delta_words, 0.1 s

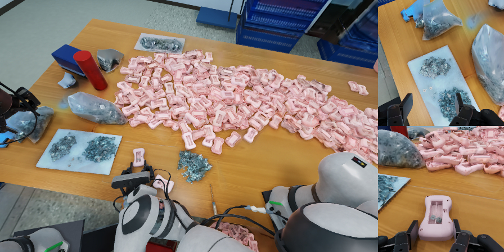R -168 693 172, -16 50 85, 98 0 19, 55. L -456 431 225, -22 97 13, 51 0 86, 67. Camera 710, 8 88 48, 100 -9 0

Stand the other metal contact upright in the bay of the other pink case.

R right 3 tipright 1 open 1 L right 0 close 1
